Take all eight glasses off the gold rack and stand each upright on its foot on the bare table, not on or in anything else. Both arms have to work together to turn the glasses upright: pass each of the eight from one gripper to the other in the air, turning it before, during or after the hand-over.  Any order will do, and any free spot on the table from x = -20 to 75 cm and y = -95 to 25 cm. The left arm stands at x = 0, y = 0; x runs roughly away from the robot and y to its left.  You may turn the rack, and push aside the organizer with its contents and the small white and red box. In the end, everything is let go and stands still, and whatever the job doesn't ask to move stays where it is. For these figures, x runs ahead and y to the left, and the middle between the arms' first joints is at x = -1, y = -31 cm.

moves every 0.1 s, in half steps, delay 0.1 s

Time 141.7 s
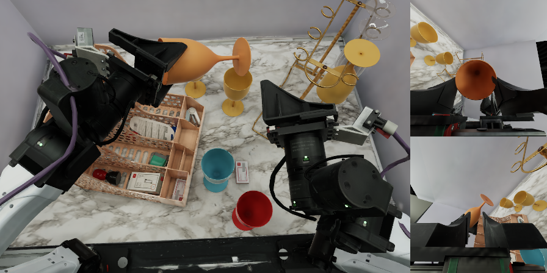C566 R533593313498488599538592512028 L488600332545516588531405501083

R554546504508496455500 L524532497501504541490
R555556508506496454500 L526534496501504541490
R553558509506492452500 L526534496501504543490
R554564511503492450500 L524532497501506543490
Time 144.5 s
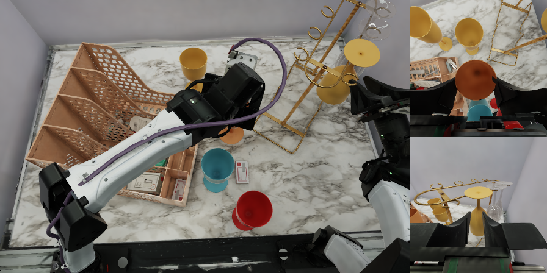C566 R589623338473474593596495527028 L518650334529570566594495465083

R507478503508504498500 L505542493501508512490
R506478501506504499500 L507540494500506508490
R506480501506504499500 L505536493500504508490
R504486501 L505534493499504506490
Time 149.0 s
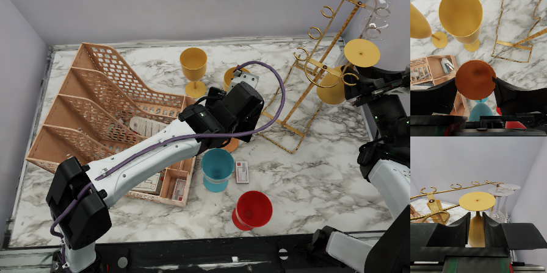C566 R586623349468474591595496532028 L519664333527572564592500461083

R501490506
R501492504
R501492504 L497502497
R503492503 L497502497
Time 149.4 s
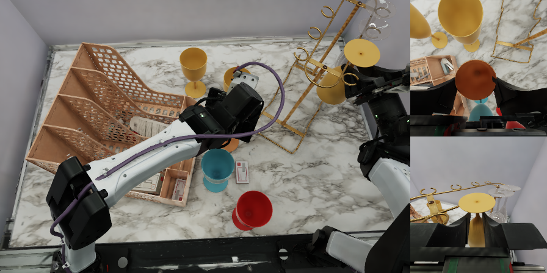C566 R586623349468474591595495532028 L519664333527571565592500461083

R503494503 L497502497
R501496504 L497502497
L497502497
L497502497
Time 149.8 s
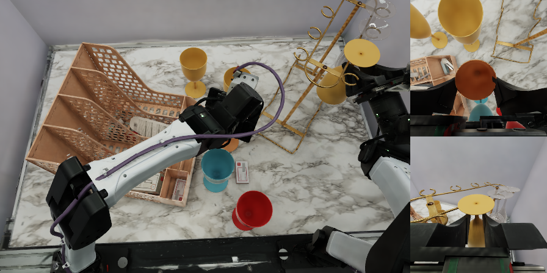C566 R587622350468473591595495532028 L519664333527571565592500461083

L497502497
L497502497
L497502497
L498502498
R500500500500500500472 L497502497500500500514
R500500500500500500472 L498502498500500500505
R500500500500500500482 L497502497500500500505
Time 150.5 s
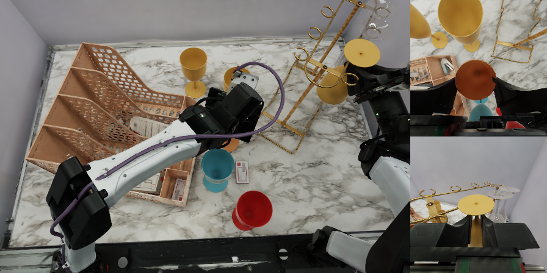C566 R587622350468473591595495532014 L519665333527572565592500461085

R500500500500500500491 L500494502
R500500500500500500491 L505484505
R500500500500500500491 L505484505
L504460501
L503436497
R507498494 L501408494
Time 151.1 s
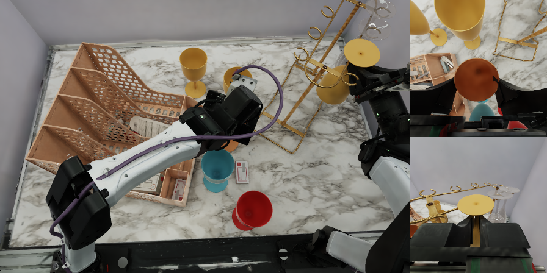C566 R587622350468473591595495532010 L518666332525573563592502461087

R512494489502504500491 L500384490503500495500
R513494487 L497398488
R517492484503506497491 L485400479502494491500
R524488478503508497491 L473408471503490485500
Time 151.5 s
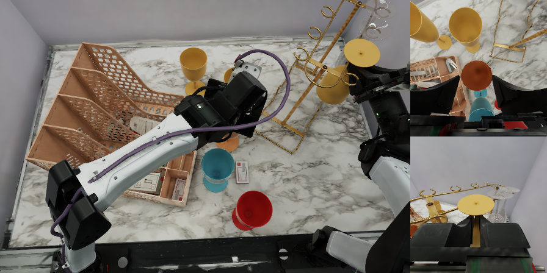C566 R587622350468473591595495532010 L519654333527571565592500461087

R522488479503508497491 L475426473501488487500
R523488476503508497491 L470424474507482476500
R525492476502508498491 L466434475508476470500
R544492466502516500491 L459440472508472461500
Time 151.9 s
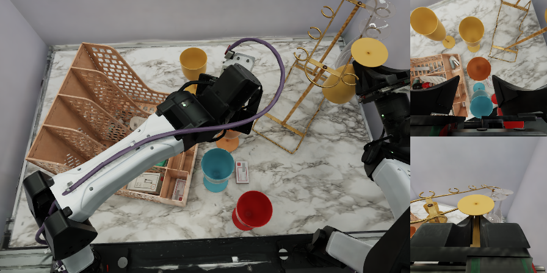C566 R589619348470471591595493529010 L515644329528569567594494466087

R562488455504522499491 L460432478510468455500
R552490437497520515491 L465424483513468448500
R529500426489512531491 L468424487513468446500
R495512423481500545491 L467426489513468446500
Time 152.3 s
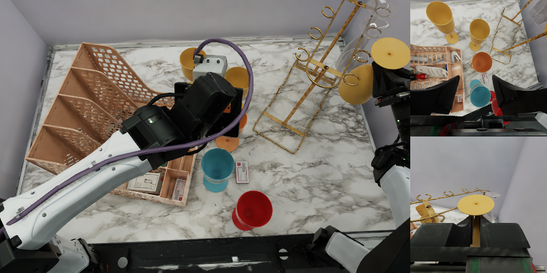C566 R597614342478467592597490520010 L507636323531562572595479477087

R479518425477494554491 L467428491512470444500
R467530434473490561491 L467430491510472444500
R462540439468488567491 L467432489510472444500
R450542443464488567491 L465430491510474444500
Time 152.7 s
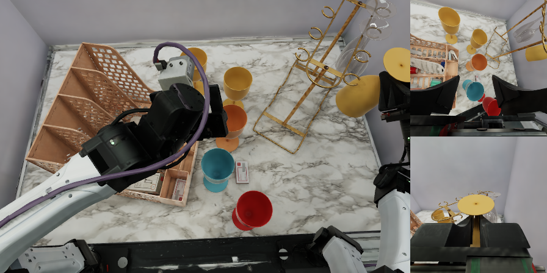C566 R593608330482466592597507522010 L501628319535552578590458487087

R445540447464490569491 L463432492510474444500
R462548466468492556491 L475450499507480457500
R460548476467496554491 L476452501505482460500
R458548485465498555491 L476454503505482460500
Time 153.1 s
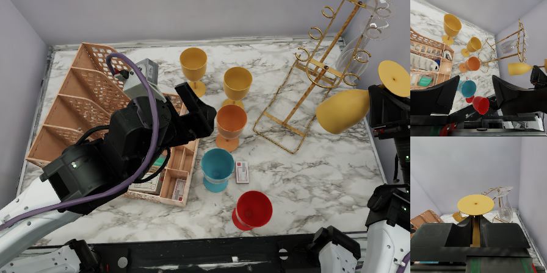C566 R583604320482468593592528527010 L495619315538541583579440494087

R459544489467500553491 L476466501504484464500
R450522489470502550491 L473458498506484462500
R448504495474506547491 L470448496507486457500
R455502502475508543491 L473454500506486462500
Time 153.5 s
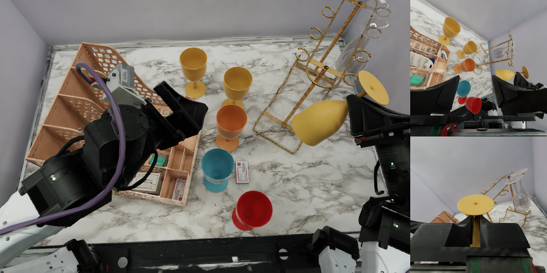C566 R572606317481475595582549529010 L491614313539534586569428497087

R455502508477512542491 L473454498505488460500
R462500515477518542491 L475454497505488460500
R467496518480520539491 L477462497504490462500
R462488525480518539491 L475458497503490460500
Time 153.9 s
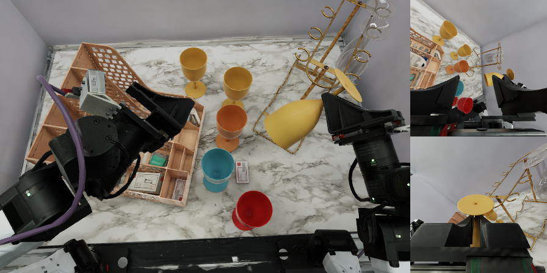C566 R558604316479480596570565529010 L486608311539525589556417499087

R469486536482522539491 L474456495503492460500
R469482538482522537491 L477458497503494460500
R457478536486518538491 L478458495503494460500
R456468532488518539491 L480458492503496460500
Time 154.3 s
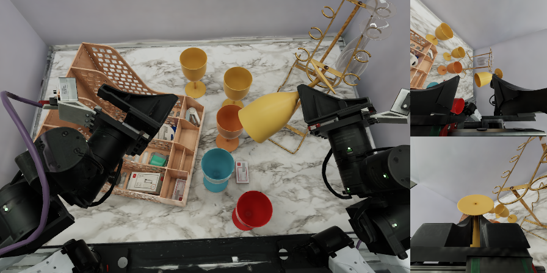C566 R547602320483487598559578520010 L481603309538517591541409500087

R458464530491516541491 L482460492504498462500
R453456529493514543491 L480460492503498460500
R451452529494514544491 L480458492503500460500
R448452526495512544491 L484460491503502460500
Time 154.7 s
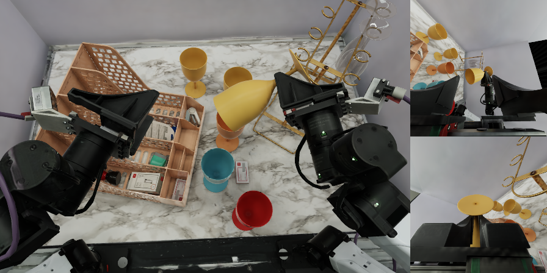C566 R537600325487493599548587512010 L476597307537508592525403499087

R444452527495510544491 L487462495502504463500
R443456527494508544491 L490462500502504465500
R444456527494506544491 L495464503503506469500
R444454523494506544491 L508476519503506475500
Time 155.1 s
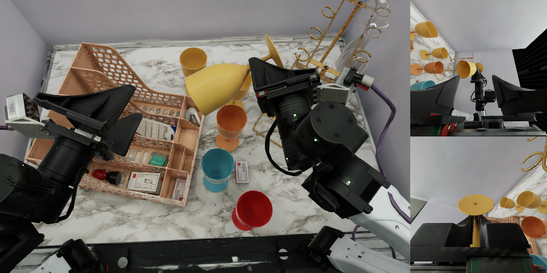C566 R524595330490497599534594507010 L471590305537500593507400497087

R449462522493506541491 L516482525502508481500
R455472518491504535491 L521484530503506485500
R465482516492504528491 L525488531502508489500
R482492510494504520491 L524490523502508491500
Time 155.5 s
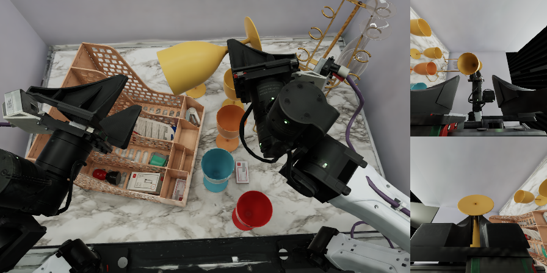C566 R514589333491497600516599504010 L471588308536496593499400496087

R485496507493504516491 L521488522503506493500
R487496507495504513491 L519484520503506495500
R485494507494502512491 L519482522503506495500
R485496507494502510491 L517482523503504495500
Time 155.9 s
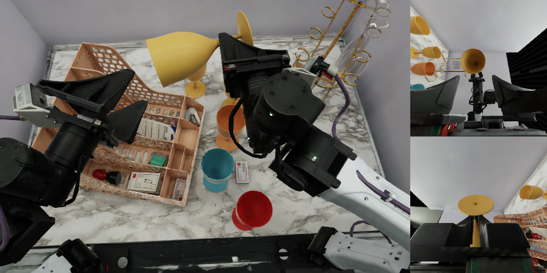C566 R511587335492498600509600502010 L472589311537497593498400498087

R487500507494502510491 L517476521505504495500
R487500507496502509491 L514468517508504492500
R487502505495500507491 L512462516508504492500
R491502504495500505491 L509462512508504492500
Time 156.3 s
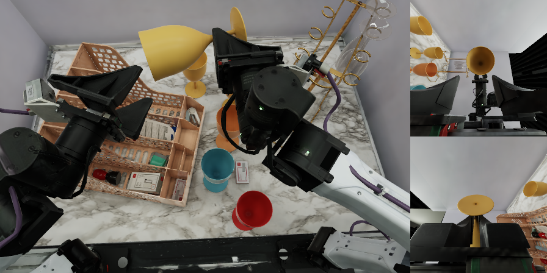C566 R508586336492499600504600501010 L474591314537499593500400500087

R497500503497502505491 L508464508508504492500
L507466505508504492500
R502504500 L507468505509504494500
R502504500 L507470505507504494500
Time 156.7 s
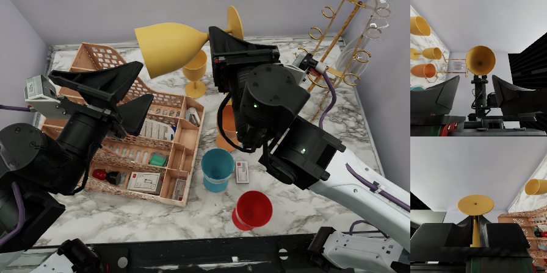C566 R507586336492500600502600500010 L474590315537499593499400499087

R502504500 L507472503507504494500
R502504500 L507474503505504495500
R502504500 L504482501505504497500
L502490500
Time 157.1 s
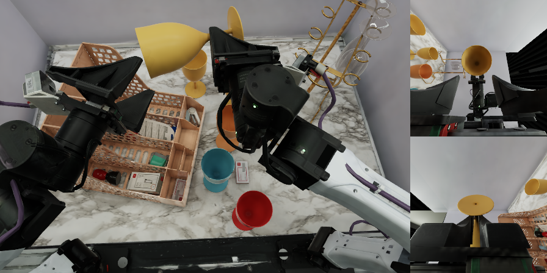C566 R507586336493500600502600500010 L475587315538496592497400497087

hold
hold
L502506500
L500506502
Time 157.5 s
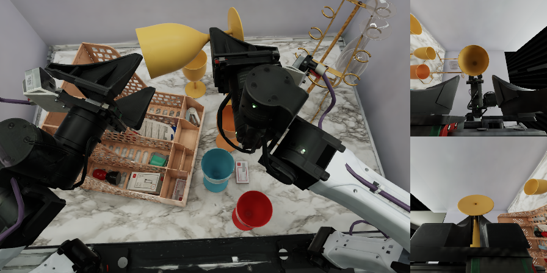C566 R507587336493501600502600499010 L475587316539494592496400496087

L500506502
L500506502
L500506500
L500504500
L500504500
hold
L507504521497498503500
L513504538495496503500
L513500540495496503500
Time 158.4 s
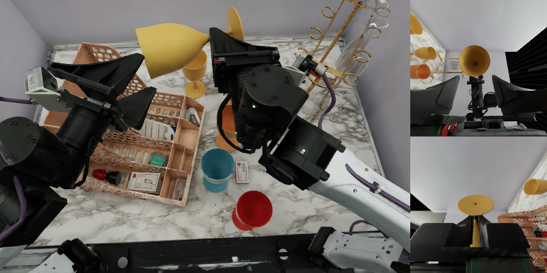C566 R507587336493501600502600499010 L476587316539495592496400496087

L513498542495496503500
L510498535
L507490529498496500500
L502486518
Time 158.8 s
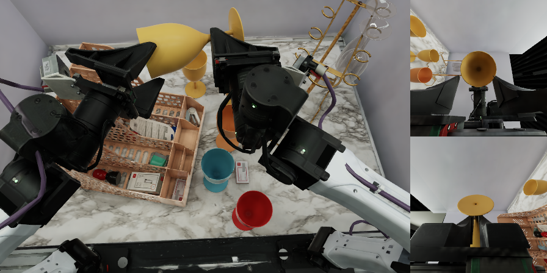C566 R508587336494501600502600499010 L479589323538500593500400500087

L504488518
L502490516
L500490518500496500500
L500488520
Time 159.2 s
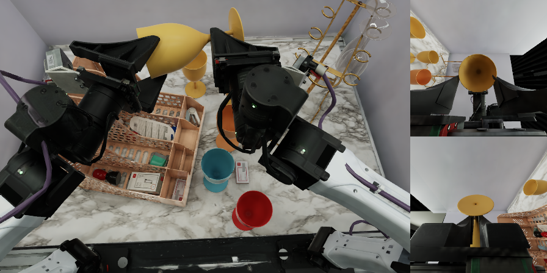C566 R508587336494501600502600499010 L480589326537501593500400501087

L502490520
L500490520500496500500
L499490513
L498490509
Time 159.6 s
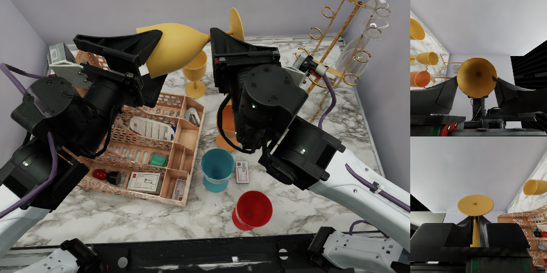C566 R508587336494501600502600499010 L481589329536501593500400501087

L495492505
L495492503
L495490503
L495492503
L495492503
L497498503
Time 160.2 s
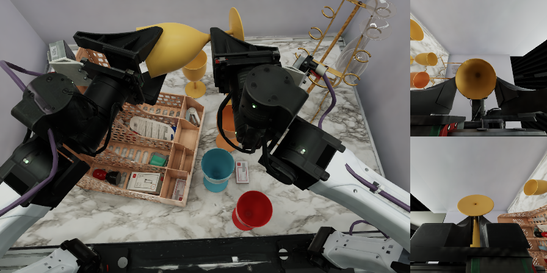C566 R508587336494501600502600499010 L481588329536501593500400501087

hold
hold
hold
L500502500498500500460
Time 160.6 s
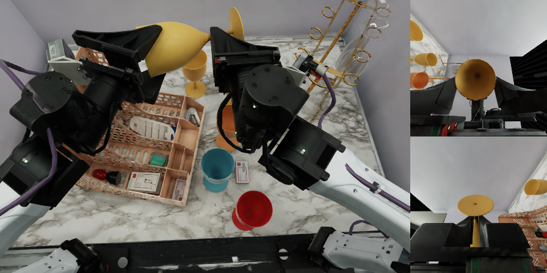C566 R508586336494500600501600500010 L481587330536500593500400500087

L500502500498500500460
L500502500498500500460
L500502500500500500460
L500502500500500500460
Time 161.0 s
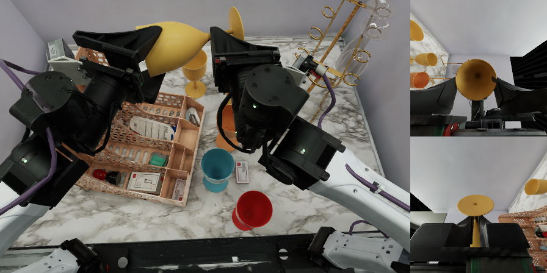C566 R508586336494500600501600500010 L481587330536501593500400501084

R500502500500500498520
R500502500500498498520
R500502500500500498518
hold
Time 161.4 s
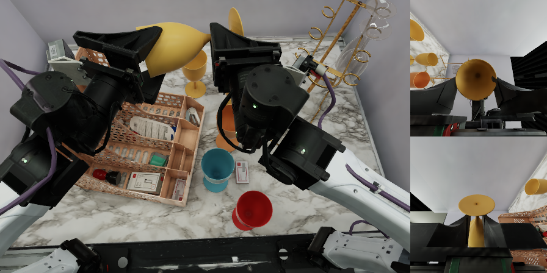C566 R508586336493500600501600500028 L481588330536502593501400501084

R500504502
R500506502
R500506502
R503506475
R505506450
R514508423499500494500
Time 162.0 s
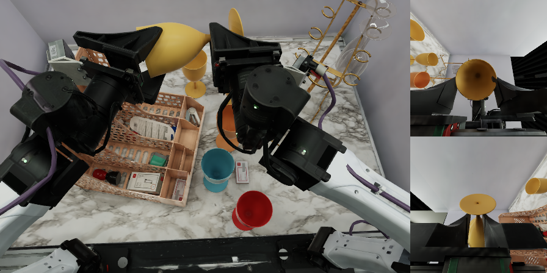C566 R507586334492500600500600500028 L481588330536502593501400502084

R530512415500504490500
R539518428499508486500
R562528455500510473500 L499502496501502506490
R578538481504512462500 L501504494501506514490
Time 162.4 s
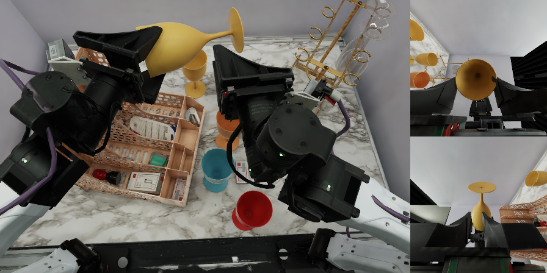C566 R509583320488497599499600503028 L481588330536501593501400501084

R575544498503512456500 L502506491502508516490
R581542504506510454500 L503510485502512526490
R580538509506506452500 L507512476503516532490
R570544509506502452500 L508510474503518534490
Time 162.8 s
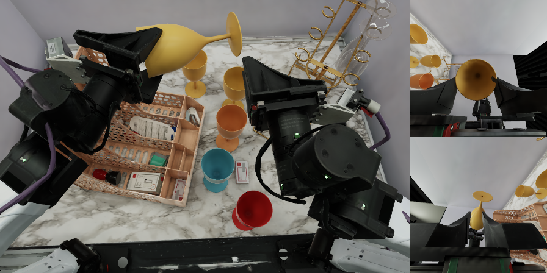C566 R522585317492495600513599506028 L480589330537503593507400500084

R567542508506498452500 L509506467505520534490
R563542508506496452500 L508500461506522536490
R558548514503494450500 L507500459507520533490
R559548516503492450500 L506502456508522535490
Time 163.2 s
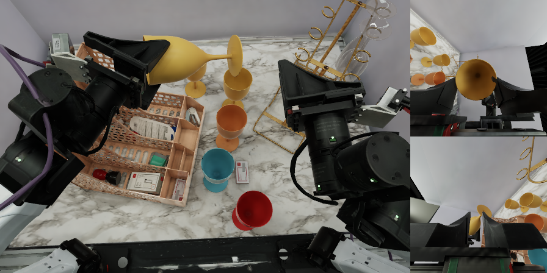C566 R537586317495490599530595511028 L481593328542509590523403499084

R559546516504490452500 L508506451508522535490
R555552518504488452500 L511510448506522536490
R553554519504486452500 L514512444508522535490
R551550519504482454500 L515514439508522535490
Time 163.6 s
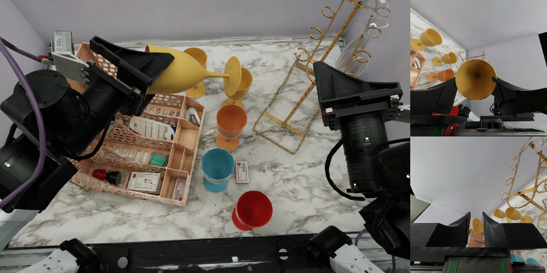C566 R553589319497486599547587514028 L481595324547513587537407494084

R549546520505480456500 L520518432508524535490
R549542520505478456500 L521524428506524538490
R546538521507478457500 L520532426504522538490
R544530521511476459500 L518538426504520538490
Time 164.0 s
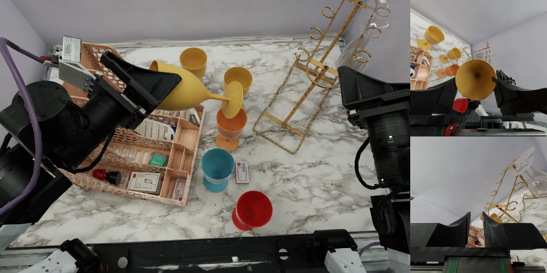C566 R567595322496486599563576513028 L484598316553518583550414487084

R545530527513478458500 L515544429504518538490
R550532532513480458500 L511548432505516540490
R552530531513482458500 L508554437503514540490
R554528531515484458500 L508560437501514543490
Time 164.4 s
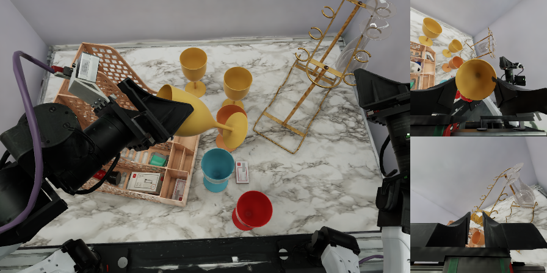C566 R577600326490485598575564517028 L488601305559522578559423477084

R558526530517486455500 L506564437501514543490
R556526531517490455500 L503562440503514542490
R559528534518492453500 L503564438503514542490
R561530536520494451500 L502564436506516544490
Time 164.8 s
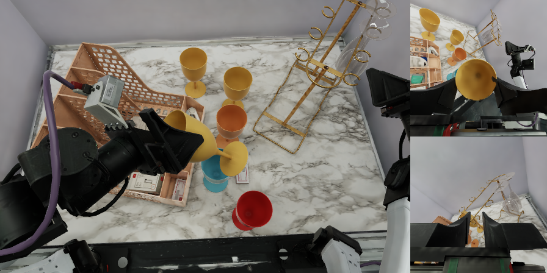C566 R587606331483484597583550523028 L491607296562530573569434470084

R554528533517496457500 L500560445505514540490
R553530537520500452500 L500564445506516544490
R550530542522500450500 L500568445508516545490
R543526536519502457500 L498560453507514539490
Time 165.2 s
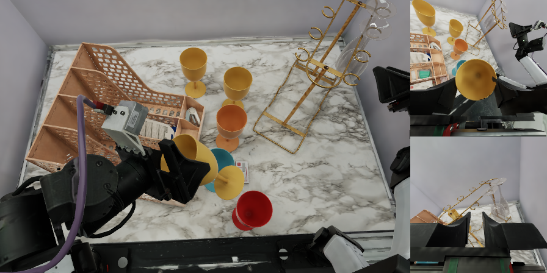C566 R596612338478482596590533527028 L494612286563537568574446461084

R541532544521504454500 L502572454508516543490
R536528549524506452500 L503580458510516547490
R530532563526504449500 L509594457514520552490
R526538572524504452500 L514602454515526556490
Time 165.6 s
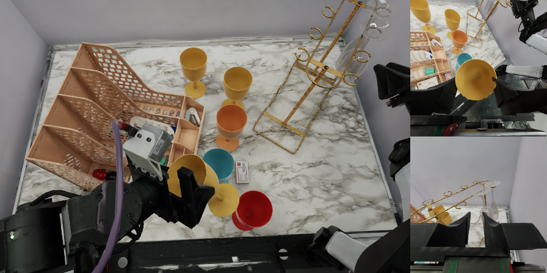C566 R602619345475480595595514528028 L496620279563544563577460451084

R504524573518498463500 L511604467517526556490
R491506572517494474500 L509604477518526553490
R494484548516496482500 L508604482517526547490
R502480528514500489500 L511602485515524542490
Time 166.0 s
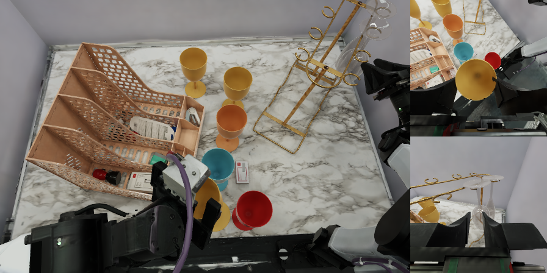C566 R601627356468481593595500533028 L500634273560556558577482438084

R511482512511504493500 L511578487513520530490
R512482508509504494500 L512570491511516520490
R512486508507504496500 L509560494509512512490
R512488508505504497500 L507558496506508509490
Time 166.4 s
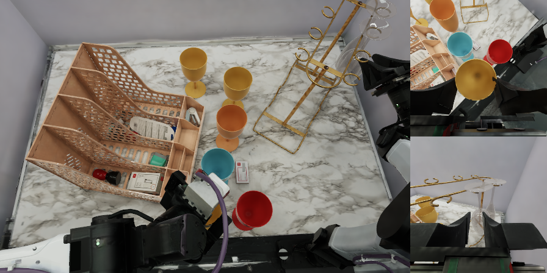C566 R601627357466479592594496534028 L501647272556562555572496431084

R512490508504504499500 L507550496504506507490
R510494506 L509540496503506505490
R509498502 L507534496503504503490
R507500503 L503530495
